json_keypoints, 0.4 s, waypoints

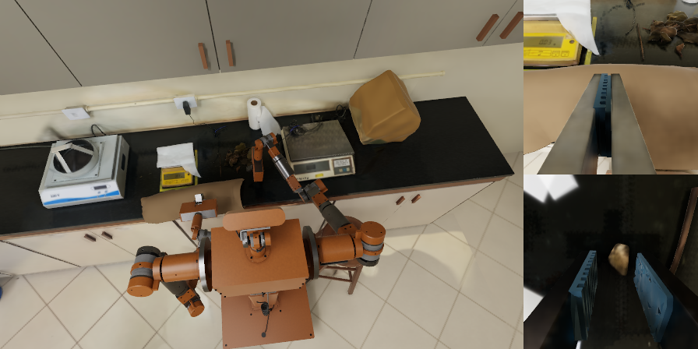R 537 -29 27, 0 9 -100, 100 -2 -1, 25. L 388 247 141, 82 2 -57, 2 -100 -1, 0. Camera -200 -9 1369, 48 -3 -88, -11 -99 -2
{"right": {"points": [537.1, -39.6, 146.8, 514.0, -28.8, 27.4, 559.4, -29.6, 27.2]}, "left": {"points": [289.9, 244.0, 209.6, 388.3, 236.8, 140.6, 387.8, 256.8, 140.7]}}

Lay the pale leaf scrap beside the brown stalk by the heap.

{"right": {"points": [496.4, -74.2, 208.3, 474.6, -62.9, 88.8, 518.7, -63.7, 88.8]}, "left": {"points": [289.7, 243.9, 209.5, 388.1, 236.7, 140.5, 387.6, 256.7, 140.6]}}
